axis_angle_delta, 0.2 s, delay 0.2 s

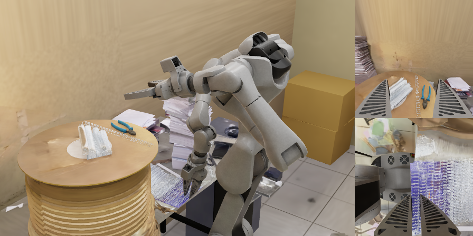R 274 18 22, 23 0 -97, 97 1 23, 19. L 272 337 638, 95 1 -33, 2 -100 2, 119. Camera -740 1489 1255, 53 -73 -43, -81 -59 0

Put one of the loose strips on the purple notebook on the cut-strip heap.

right position: -0.4 -0.2 1.1; rotation: 0.07 1.00 0.06 0.5; gripper: 1.5
